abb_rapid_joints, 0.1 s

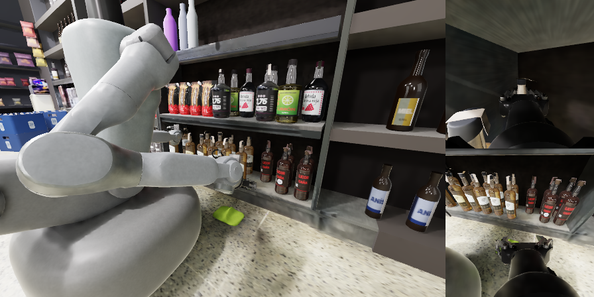R joints -107 76 56 114 8 -14 -32, 300 -342 127, 78 20 -59, 27 -96 3, 97. L joints 39 -74 -23 -60 -18 -11 -29, 722 449 246, 86 51 -1, 51 -86 1, 29. Camera -320 -655 517, 79 54 -29, 56 -83 0
T_ROB_R: MoveAbsJ [-107.3,76.1,56.1,114.4,8.1,-14.3,-32.0], vmax, fine, tool0;
T_ROB_R: g_MoveTo 96.6;
T_ROB_L: MoveAbsJ [39.2,-74.2,-22.5,-60.0,-17.9,-10.6,-29.3], vmax, fine, tool0;
T_ROB_L: g_MoveTo 28.9;

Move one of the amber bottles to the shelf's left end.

T_ROB_L: MoveAbsJ [38.7,-73.0,-19.8,-58.5,-19.6,-11.9,-30.3], vmax, fine, tool0;
T_ROB_L: g_MoveTo 0.0;
